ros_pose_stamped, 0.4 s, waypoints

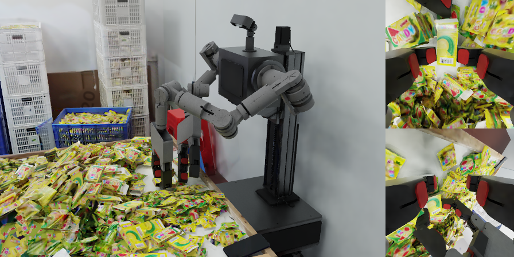R 368 149 53, 24 61 -76, -17 79 58, 104. L 485 123 27, -3 -16 -99, 1 99 -16, 25. Camera 903 1675 883, -32 -88 -34, -94 34 0
right_pose: {position: {x: 0.3683, y: 0.1487, z: 0.0532}, orientation: {x: -0.045, y: 0.936, z: 0.318, w: 0.142}}
right_gripper: {position: 0.1040}
left_pose: {position: {x: 0.4852, y: 0.1225, z: 0.0268}, orientation: {x: -0.004, y: -0.997, z: 0.081, w: 0.013}}
left_gripper: {position: 0.0246}

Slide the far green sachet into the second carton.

right_pose: {position: {x: 0.3792, y: 0.1509, z: 0.0537}, orientation: {x: -0.024, y: 0.939, z: 0.308, w: 0.150}}
right_gripper: {position: 0.1057}
left_gripper: {position: 0.0151}
